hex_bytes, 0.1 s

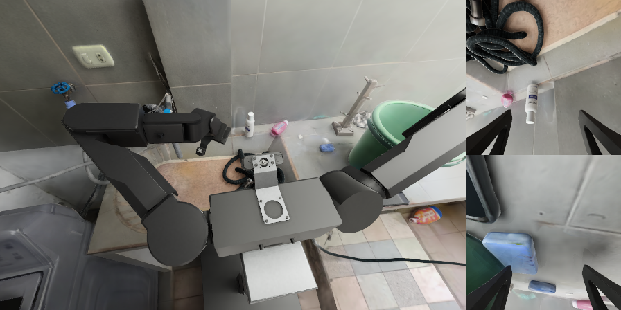R 528 747 405, 3 89 45, -97 14 -21, 78. L -61 563 501, 18 91 38, -91 0 42, 74. Base. Camera 781, 0 81 59, 100 0 0

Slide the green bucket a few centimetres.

7FF7F680480080080033E800800800800800800422800800800
